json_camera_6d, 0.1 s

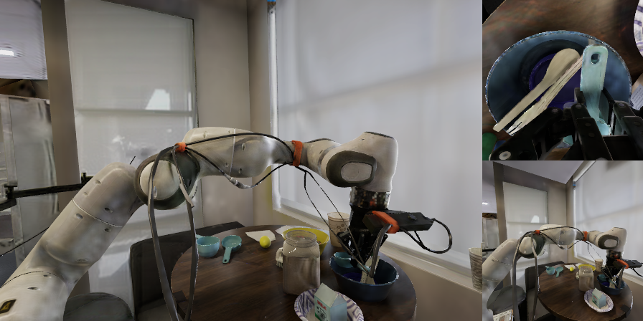R 315 273 633, -3 97 24, -99 1 -17, 21. Camera 418, -3 -100 -6
{"arm": {"position": [0.315, 0.273, 0.633], "rotation": [0.166, 0.241, -0.956, -0.986, 0.014, -0.167], "gripper": 0.021}}

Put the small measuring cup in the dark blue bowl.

{"arm": {"position": [0.320, 0.287, 0.633], "rotation": [0.159, 0.229, -0.960, -0.987, 0.037, -0.155], "gripper": 0.000}}
